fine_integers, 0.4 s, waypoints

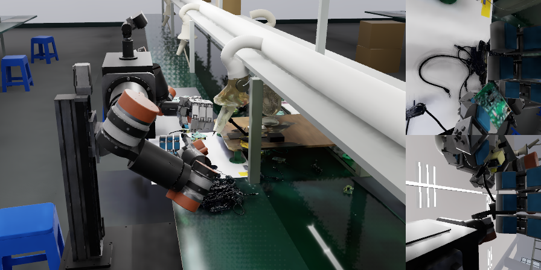R 202 79 160, 9 48 87, 57 -74 35, 24, tips -98 -68 134, -93 -102 130, -69 -120 128, -43 -136 124. L 247 120 167, -16 -25 -96, 52 -85 13, 8, tips -99 71 133, -97 111 133, -52 94 101, -26 108 91. Camera 42 -1768 838, 13 93 -34, 99 -14 0
20206,7921,16033,-3065,-6016,-24855,2434,-9837,-6777,13435,-9307,-10216,12983,-6887,-12033,12776,-4295,-13577,12398,24719,12049,16691,28228,7680,-3265,848,-9872,7058,13252,-9666,11138,13318,-5212,9440,10137,-2643,10750,9100

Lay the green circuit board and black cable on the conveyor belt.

19735,6428,16079,-3053,-6023,-24856,3281,-9842,-6685,13501,-9588,-10641,13258,-7153,-12470,13047,-4543,-14022,12679,24267,12691,17428,28081,7758,-3129,685,-9791,6885,13361,-9578,10997,13238,-5169,9360,10018,-2615,10690,8988
